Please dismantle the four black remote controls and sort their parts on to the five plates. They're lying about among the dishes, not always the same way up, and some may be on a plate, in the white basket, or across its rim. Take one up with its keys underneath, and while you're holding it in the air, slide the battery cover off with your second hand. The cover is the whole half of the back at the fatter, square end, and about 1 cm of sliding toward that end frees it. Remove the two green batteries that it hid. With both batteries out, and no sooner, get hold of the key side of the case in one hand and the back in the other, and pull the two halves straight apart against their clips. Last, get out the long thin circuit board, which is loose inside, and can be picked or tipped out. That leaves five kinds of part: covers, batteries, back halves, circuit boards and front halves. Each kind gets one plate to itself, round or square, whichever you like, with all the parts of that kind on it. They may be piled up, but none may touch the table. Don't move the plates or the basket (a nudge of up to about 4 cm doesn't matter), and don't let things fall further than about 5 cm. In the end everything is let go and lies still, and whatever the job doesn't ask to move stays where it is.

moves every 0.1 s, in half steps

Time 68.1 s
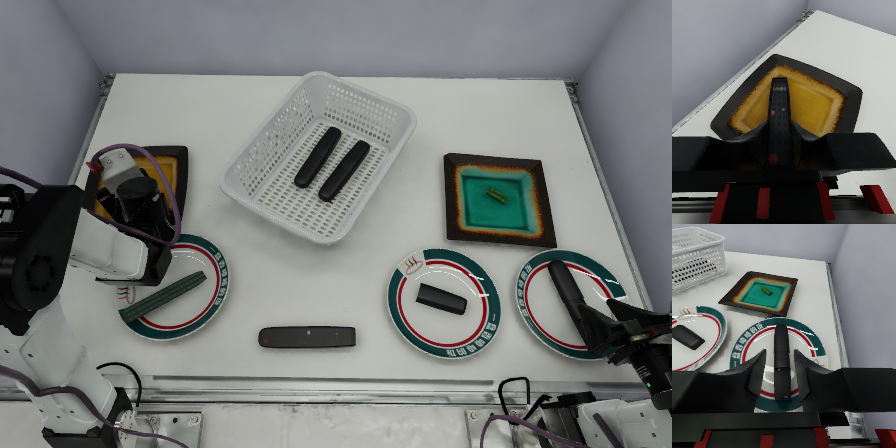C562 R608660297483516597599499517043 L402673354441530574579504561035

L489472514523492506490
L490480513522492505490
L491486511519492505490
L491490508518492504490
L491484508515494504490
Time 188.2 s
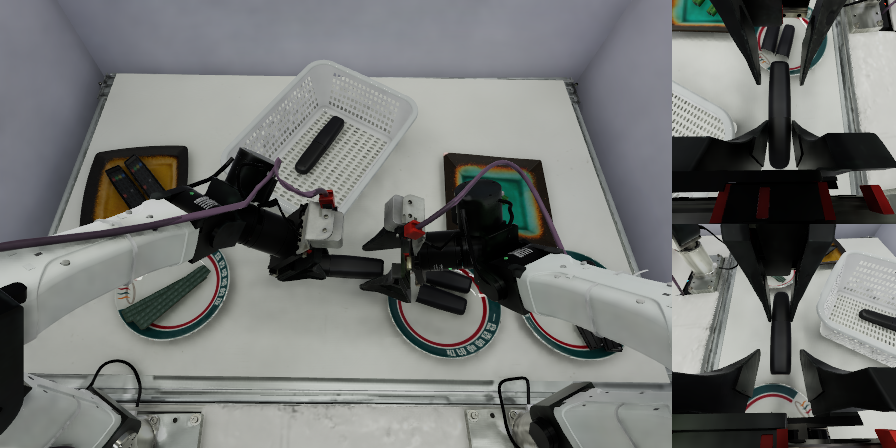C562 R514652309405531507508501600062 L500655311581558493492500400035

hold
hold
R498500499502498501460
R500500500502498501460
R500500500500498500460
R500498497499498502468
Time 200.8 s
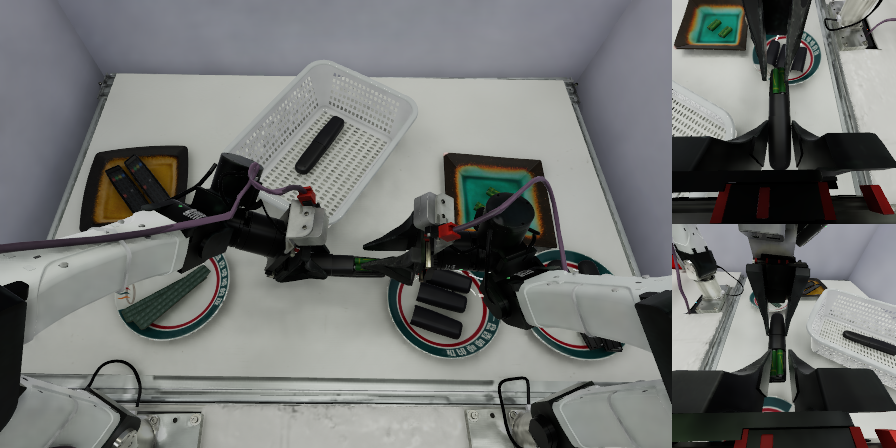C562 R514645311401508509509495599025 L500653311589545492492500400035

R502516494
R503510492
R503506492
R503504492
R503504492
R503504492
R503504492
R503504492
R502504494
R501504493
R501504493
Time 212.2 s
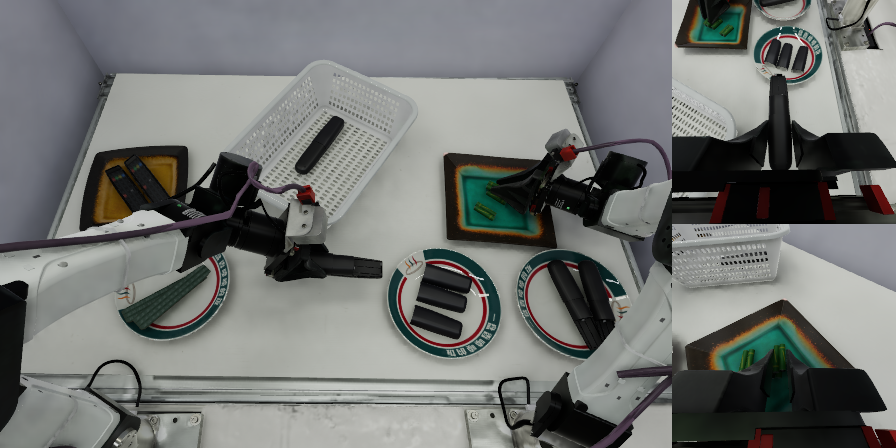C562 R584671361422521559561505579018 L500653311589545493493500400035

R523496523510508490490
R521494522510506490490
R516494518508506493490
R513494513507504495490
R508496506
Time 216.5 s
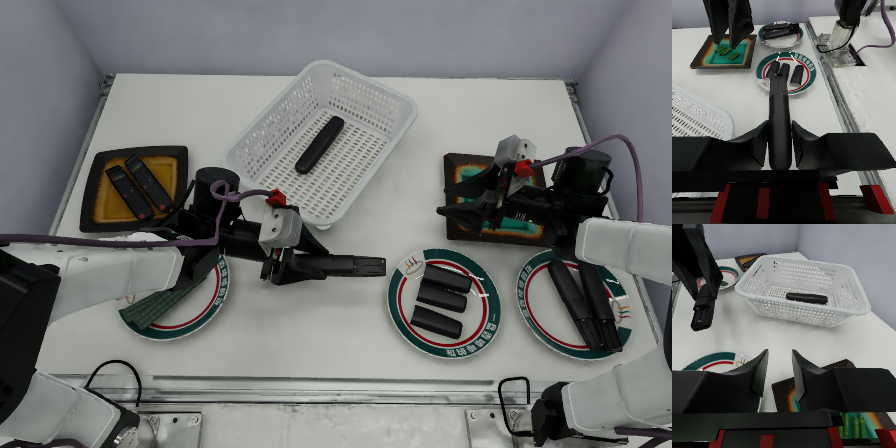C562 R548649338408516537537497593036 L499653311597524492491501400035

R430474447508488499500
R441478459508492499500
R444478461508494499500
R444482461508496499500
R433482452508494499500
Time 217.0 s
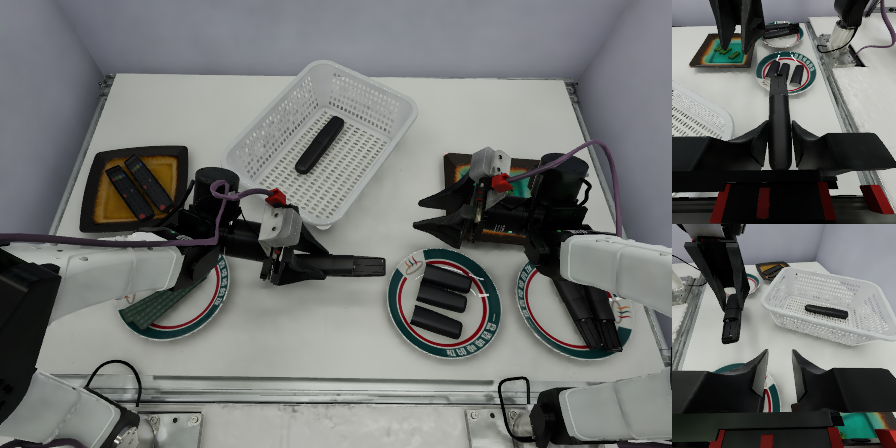C562 R535646329404514526526496597036 L499653311597524492491500400035

R444482461510496497500
R446480465511496499500
R445482467510498500500
R433486455510494500500
R446488462509498502500
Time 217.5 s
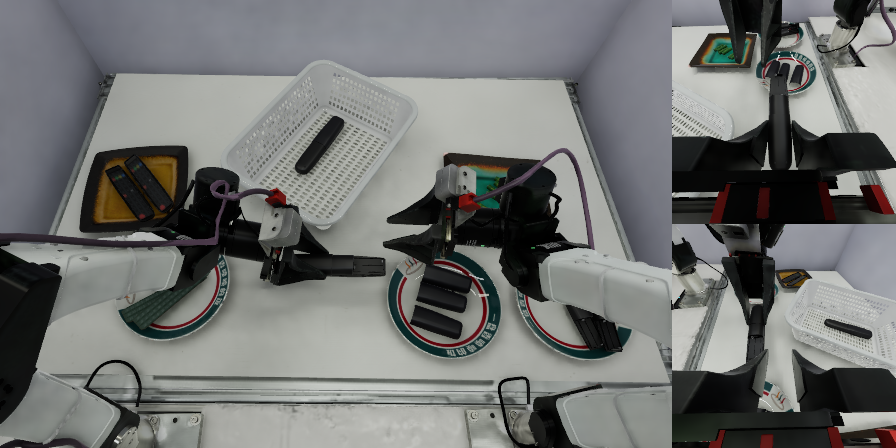C562 R522643319402513515514494599036 L499653311597524492491500400035

R449484468510500500500
R453484473510502500500
R450484470512500501500
R454486471510500503500
R466490481509504502500
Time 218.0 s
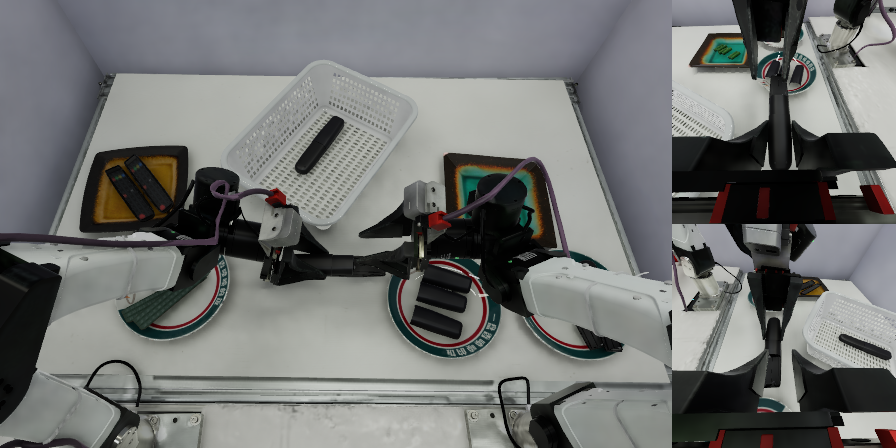C562 R512642312401512507506492599036 L499653311597524492491500400035

R479500491504506501500
R487508497503508500500
R493514499501508498500
R493520499500508497500
R493524499497508498500
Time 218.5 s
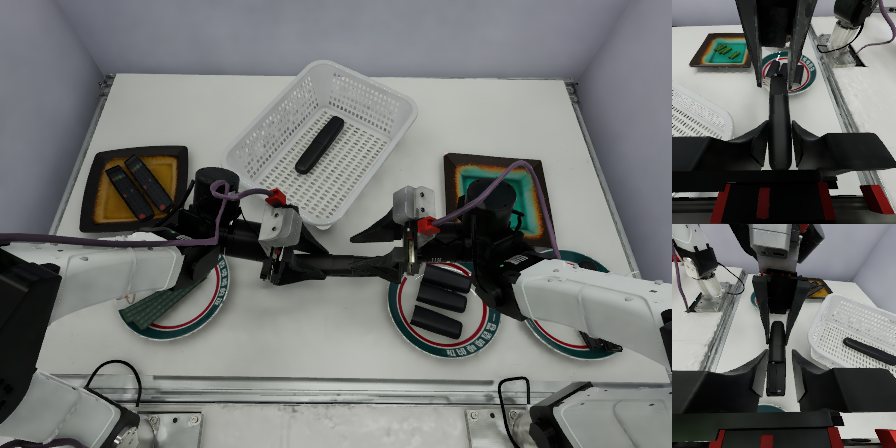C562 R509643311401513506505492600036 L499653311597524492491500400035

R494524498497508498500
R494524498497508498500
R496520499500508497500
R497514500500508497500
R499510502501508498500
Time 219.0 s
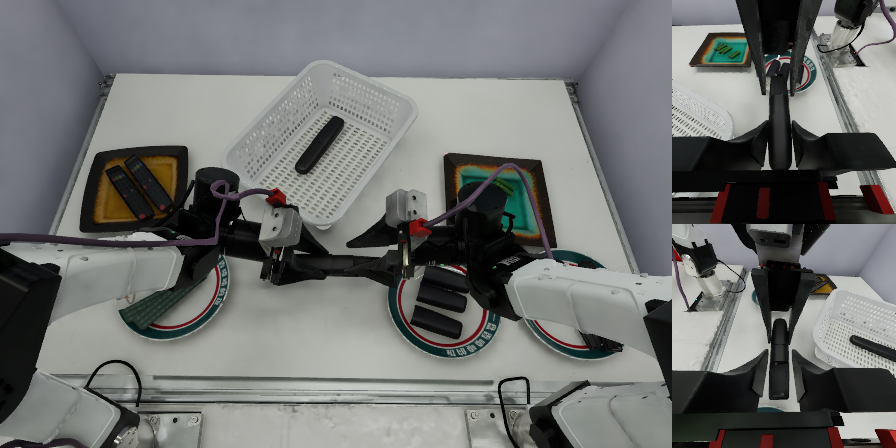C562 R508645310401514505505495600036 L499653311597524492492500400035

R502508501501508498500
R502508501503508500500
R502508501503508500500
R502506501503506500500
hold
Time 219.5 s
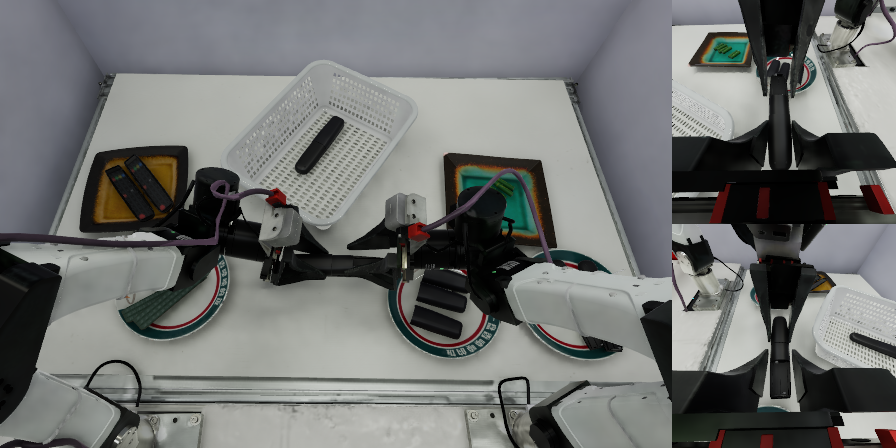C562 R508646310401515508507495600036 L499653311597524492492500400035

R499498504
hold
hold
hold
hold
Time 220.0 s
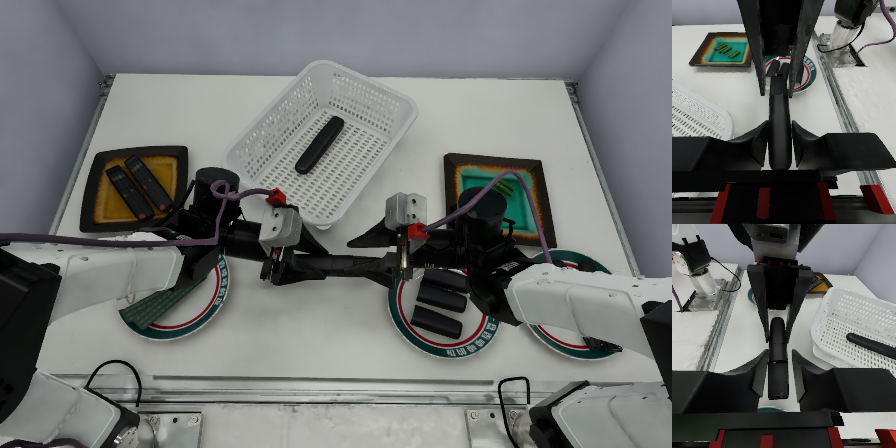C562 R508646311401515509508493599036 L499653311597524492492500400035

R501510498496500499500
R500518500492500497500
R500520500492500497500
R500520500492500497500
R500518500492500497500
R500518500492500497500
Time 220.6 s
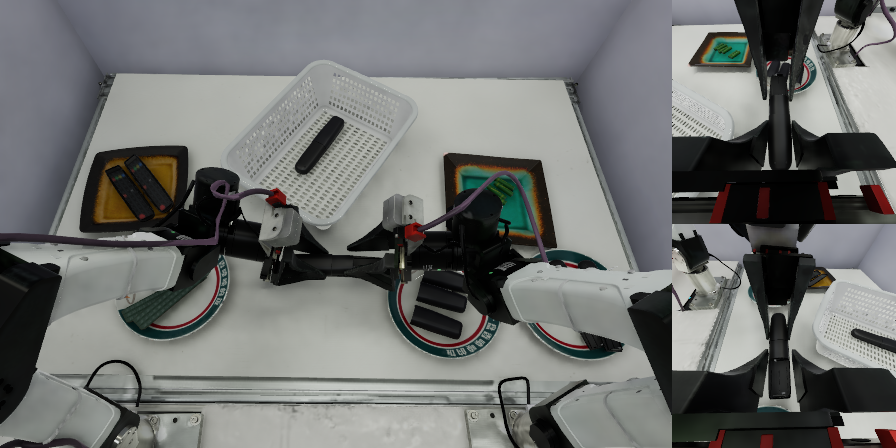C562 R508649311402516509508497600036 L499653311597524492492500400035

R500520500494500495500
R500520500494500495500
R500518500494500495500
R500516500495500496500
R500512500
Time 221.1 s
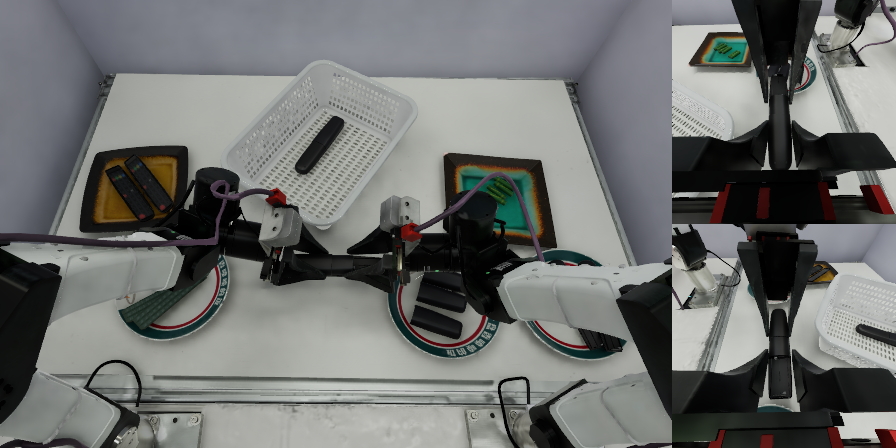C562 R508652310402518509509499600036 L499653311597524492492500400035

R500508500
R500506500
R500504500498498499484
R500504500498498499484
R500504500498498499487
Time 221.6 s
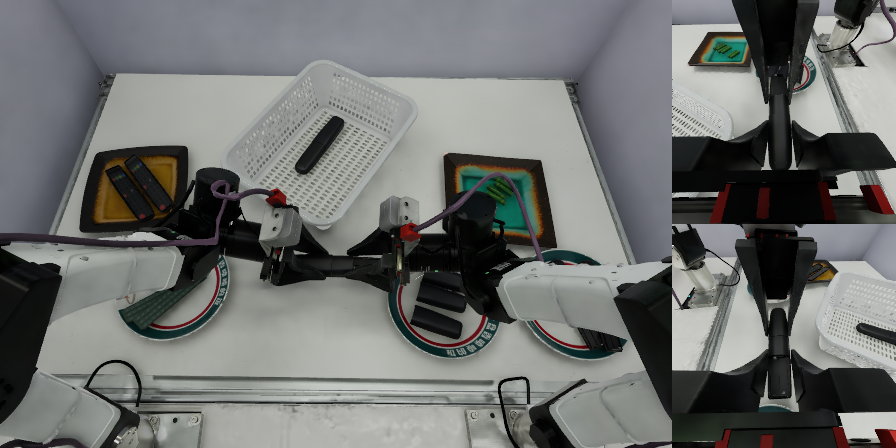C562 R508652311402518509509500600033 L499653311597524492492500400035

R500504500498498499488
R500502500498498499488
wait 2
L500496503
L502496501
L500496500
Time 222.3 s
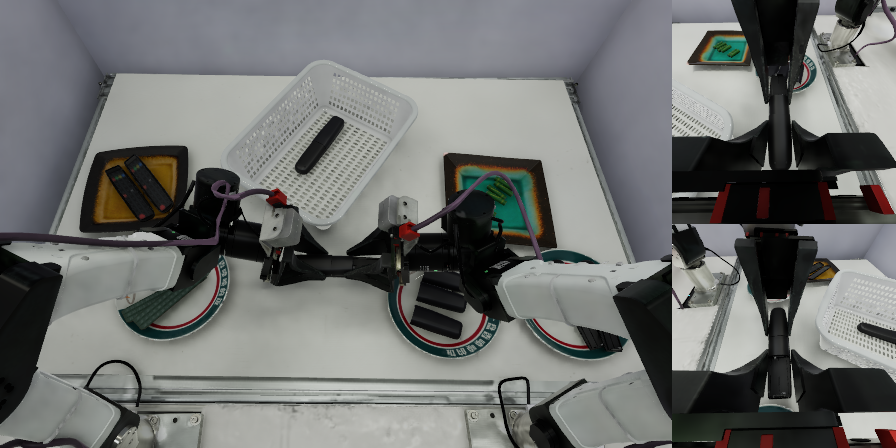C562 R508652311402519508508500600033 L499654311597525492492499400035

L500496500
L500496500
L500496500
L500496500
L500496500
L500496500
L500496500
L500496500
L502496501
L500496500
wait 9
L500498500501500498521
L500496500501500498521
L500498500501500498520
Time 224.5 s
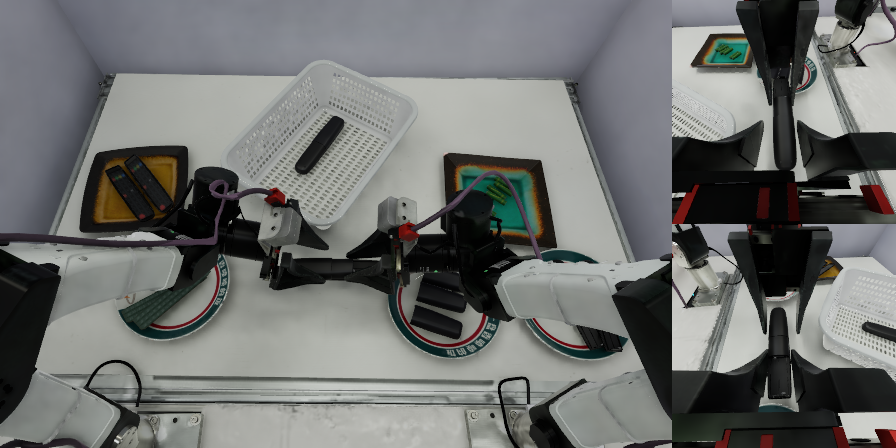C562 R508653309402520506506503600033 L499652311597523492492502400054

R499496504
R500492510506504502490 L501512496
R500490510506504502490 L499514494493500502500
R500490510506504502490 L499514494495500503500
R498492509506504502490 L499518494494500498500
R498492509506504502490 L501522496492500494500
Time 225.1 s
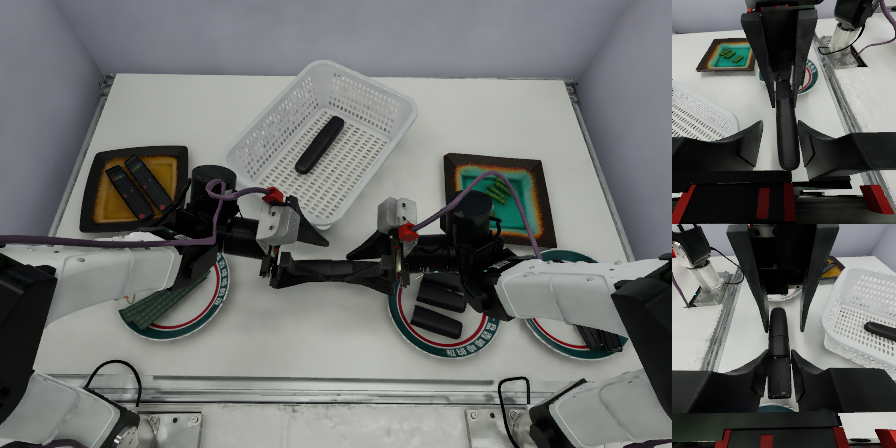C562 R508653309402519505506502600033 L499652312597522493492503400055

R499494507504504501490 L498528496493500489500
R501498506 L499528494491500488500
L500520497494500485500
L503512500497500485500
L502510501498500486500
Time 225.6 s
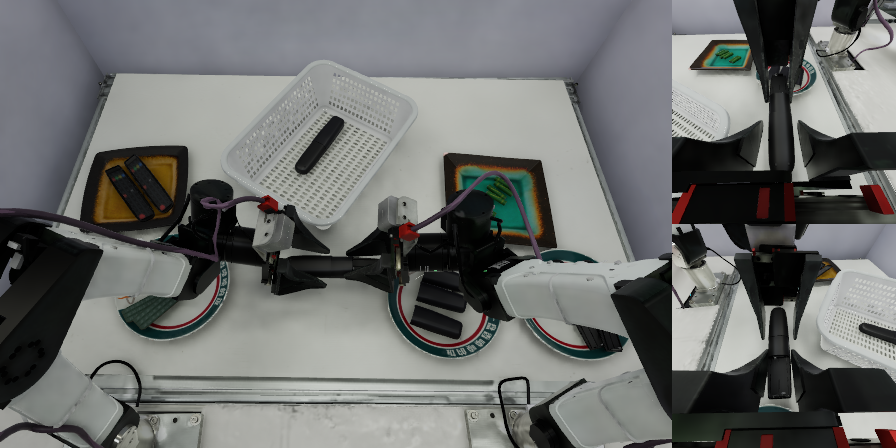C562 R508653311402519507508500600033 L499656311598515491491500400055

L502510501498500486500
L502510501498498486500
L500510500498498486500
L500506500497498490500
L499498502499498494500
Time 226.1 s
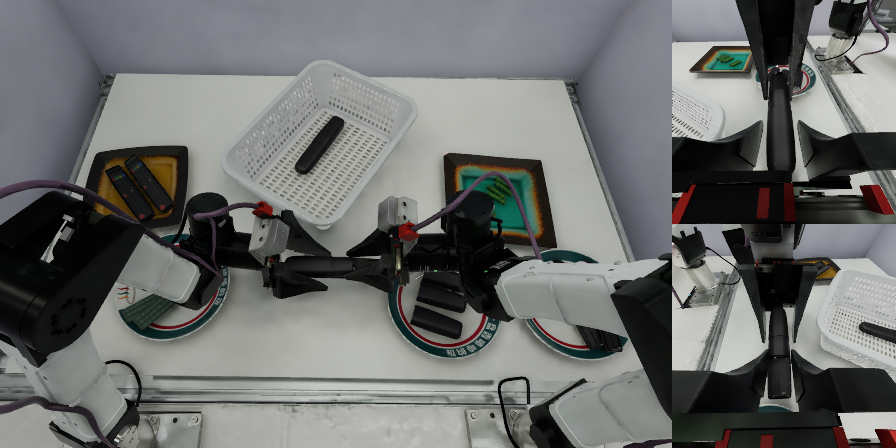C562 R508653310402519508508501600033 L500658311599508491491500400055

L499496502
hold
L497504500
L497506500
L499508502
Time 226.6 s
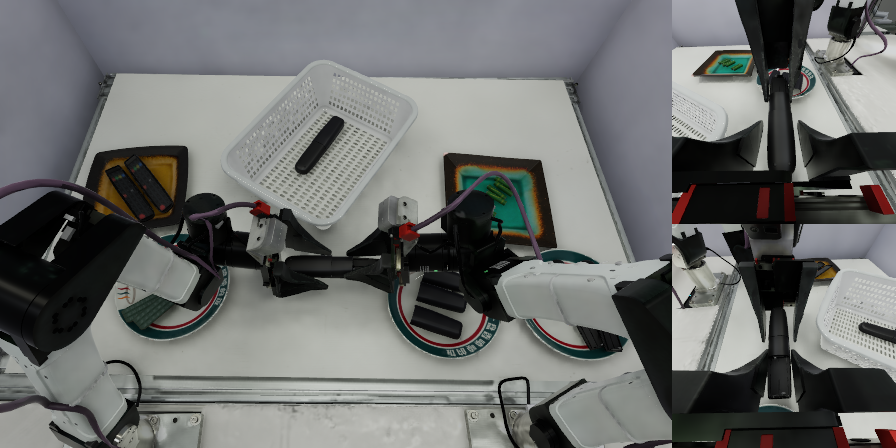C562 R508653310402519508508501600033 L500657311599506491491501400055

L499506502
L499506502
L499506502
L500506503
L500504503
L500504503
hold
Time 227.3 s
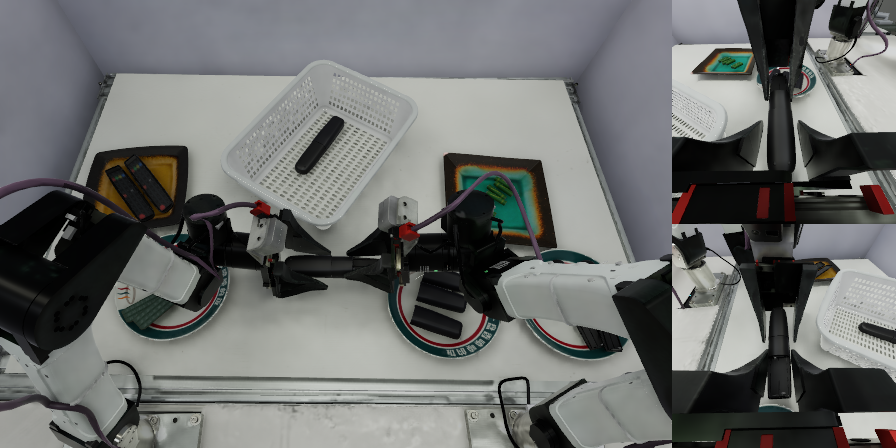C562 R508652310402519508508501600033 L500658311599507492492500400055

hold
hold
hold
L500500500500500500460
L501500498500500500460
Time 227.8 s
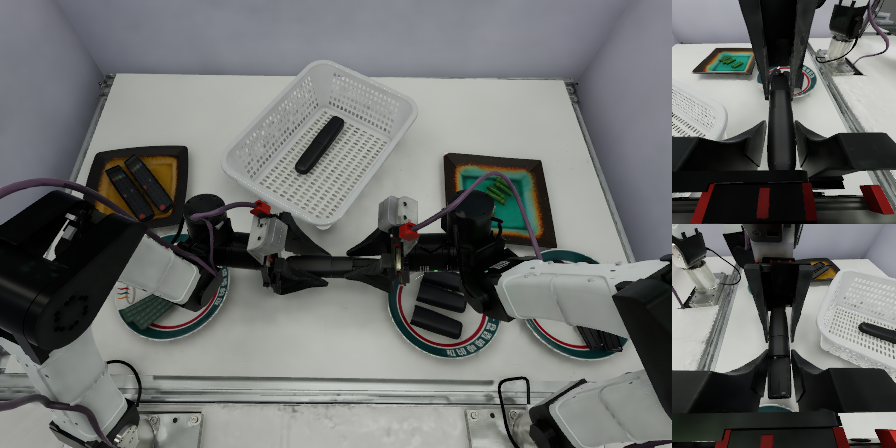C562 R508652311402519508508501600033 L500658311599507492492500400040

L500500500500500500460
L500500500501500498465
L499500502501500498465
L500500500501500498465
R498484499502498501490
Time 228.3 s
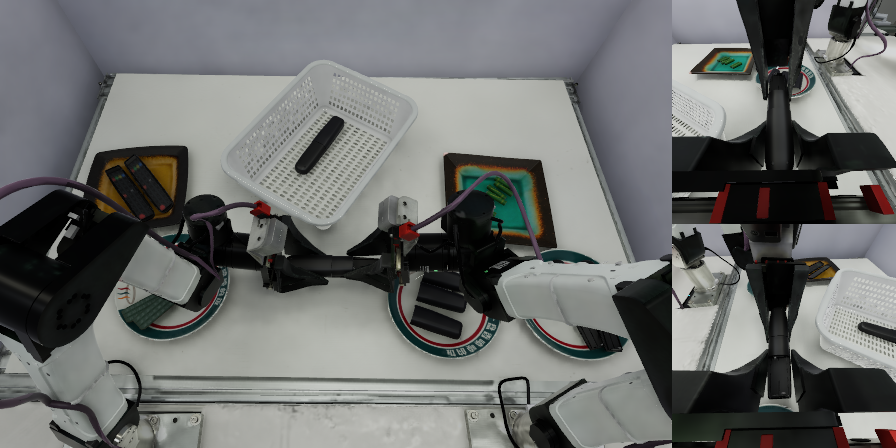C562 R508653311402519508509501600033 L500658310599506491491499400035

R497468500506498502490
R496454502509498502490
R495446503510498503490
R493450505510498503490 L498506503
R494446508511496506490 L495510503
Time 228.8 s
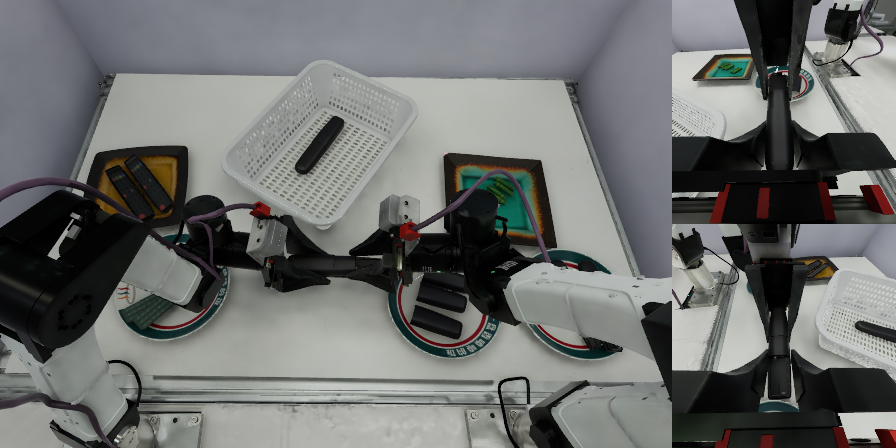C562 R509650310403522510510500599033 L501656310599505490490503401035

R494444511512496507490 L493512505495496503490
R494440511514494508490 L493514505493496505490
R493442509514494508490 L493516505492496507490
R491438511515494510490 L491518505491496505490
R492434514517494511490 L489518507491494505490
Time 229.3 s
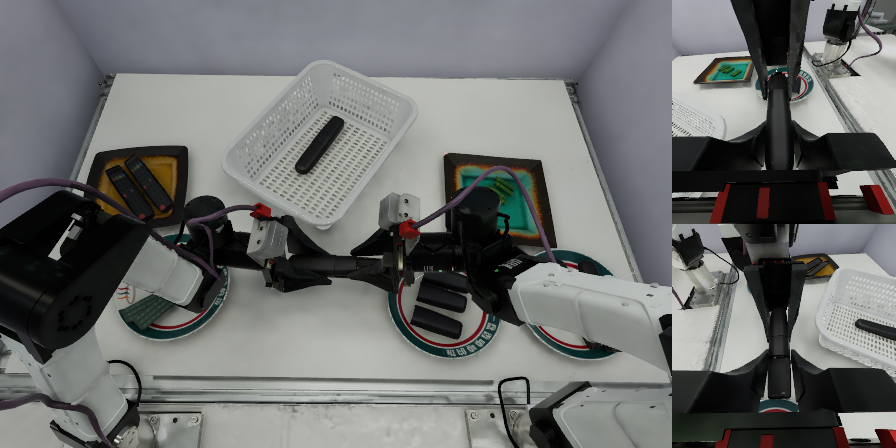C562 R509649309403524511511501599033 L501656310599504489489505401035

R492428514519492512490 L488518509491494505490
R492428514519492512490 L489520507489494507490
R492430514520492513490 L489522507487494507490
R492434514520492513490 L488524506487494507490
R492434514520492513490 L487524507485494509490
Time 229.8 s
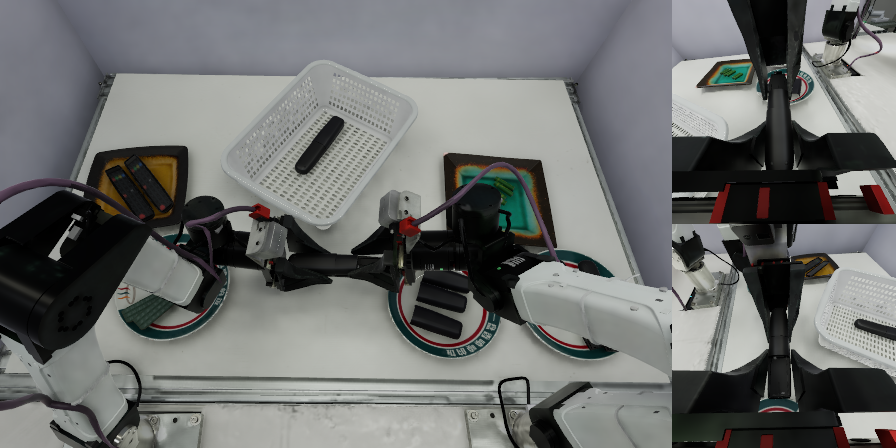C562 R509648309404524511511502599033 L501655310599503489488507401035

R492436514520492513490 L487524507485494509490
R492436514520492513490 L487526507485494509490
R492436514520492513490 L487526507485494509490
R492436514520492513490 L487526507485494509490
R492436514520492513490 L487526507485494509490
R487430513522492515490 L487526507485494509490
R486422512523490513490 L487526507484494508490
R486414512524490514490 L487526507484494508490
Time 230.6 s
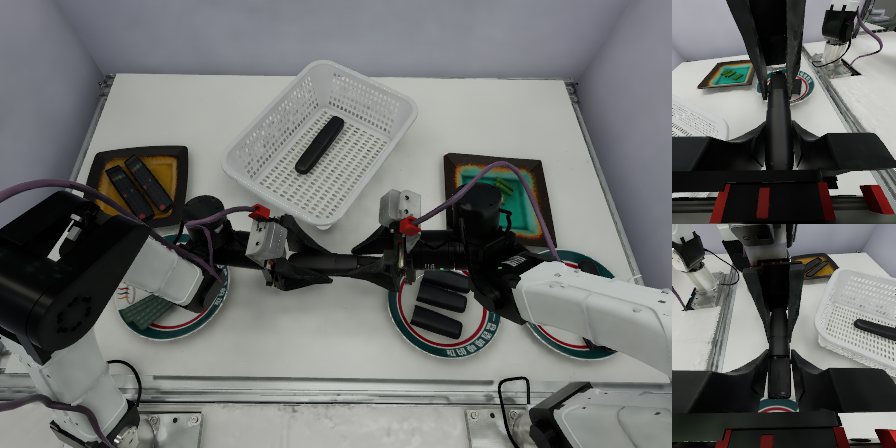C562 R509648309404525511512502599033 L502654310599503488488508401035

R486408512526490515490 L487528507484492508490
R486412512526490515490 L486530504483492509490
R484416510526490515490 L486534504479492511490
R483420512526490515490 L483536505477492513490
R483420512526490515490 L483538505476492511490
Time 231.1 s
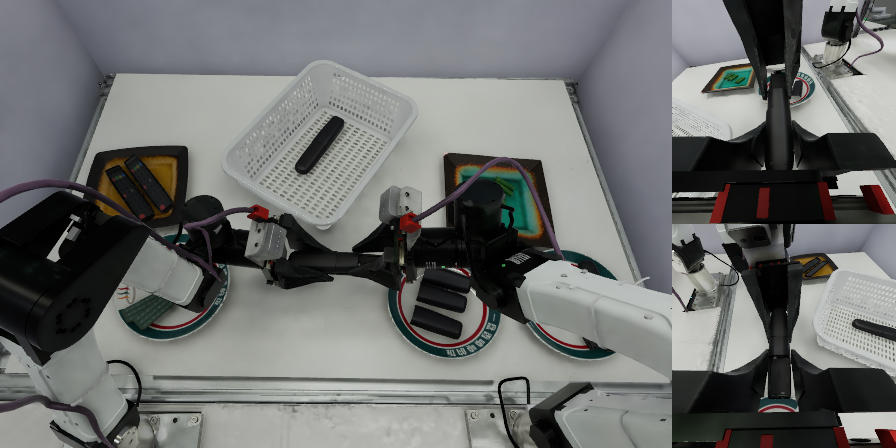C562 R509646309404525511512502599033 L502653310599502488488511401035

R483422512526490515490 L483538505476492511490
R483422512525490517490 L485538506476492511490
R483422512525488517490 L483538505476492511490
R483422512526488518490 L483538505476492511490
R483414512528488517490 L483538505476492511490
R483406512529488518490 L483538505476492511490
R482398514532490518490 L483538505476492511490
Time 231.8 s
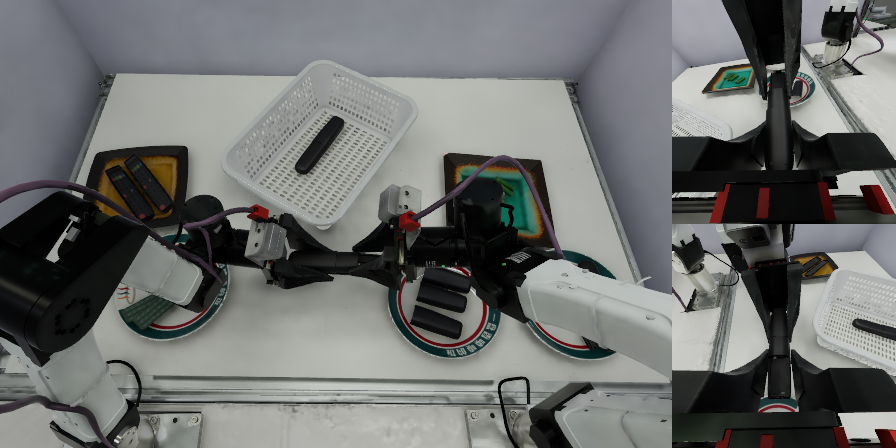C562 R509646310404526511512502599033 L502653310599502488488512401035

R480392512532488518490 L483538505476492511490
R480394512534488519490 L485540503474492513490
R480398512532488520490 L483544505473492512490
R480404512534488522490 L485544506472490513490
R479404514532488520490 L483546505470490512490
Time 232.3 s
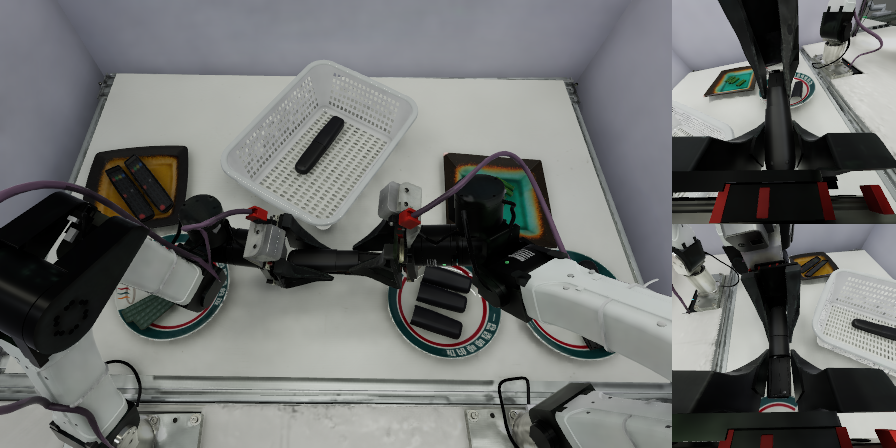C562 R509644309404527512513503599032 L502652310599502487487514402035

R479404514534488522490 L483546505470490512490
R479404514535488520490 L483546505470490512490
R480406515535488520490 L483546505470490512490
R479406514532488520490 L483546505469490514490
R482408514532488520490 L483548505469490514490
R480412512531488519490 L483550505468490515490
R479402514532488520490 L483550505468490515490
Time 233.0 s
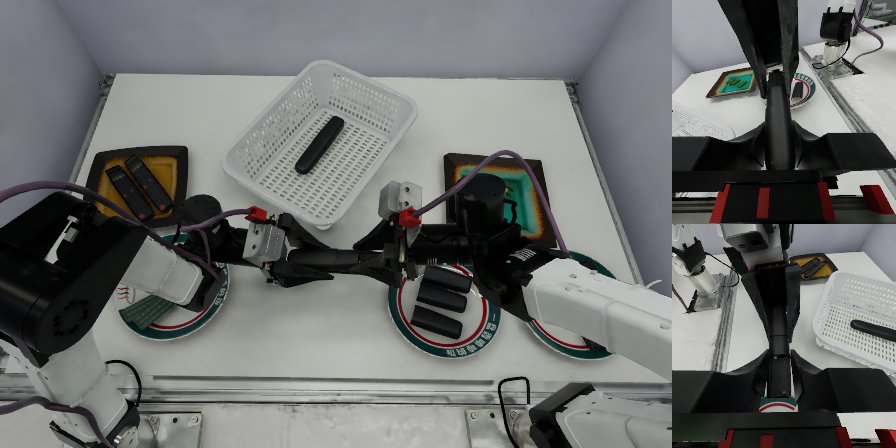C562 R509644309404527512513502599032 L502652310599501487487516402035

R479394514534488522490 L483550505468490515490
R479388514537488521490 L483550505468490515490
R477382513537488521490 L483552505466490514490
R477386513537488521490 L482554504465490516490
R479390514537488521490 L483556502465490516490
